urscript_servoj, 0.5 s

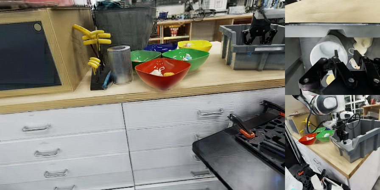R joints -17 -9 -14 -147 -4 139 8, 384 -222 86, 0 0 -100, 60 80 0, 42. Camera -103 572 305, 81 -33 -48, -42 -91 -7
servoj([-0.2930, -0.1504, -0.2360, -2.5574, -0.0719, 2.4325, 0.1441])
rq_move(132)

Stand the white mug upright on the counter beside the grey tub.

servoj([-0.2916, -0.1422, -0.2407, -2.5548, -0.0704, 2.4381, 0.1329])
rq_move(255)
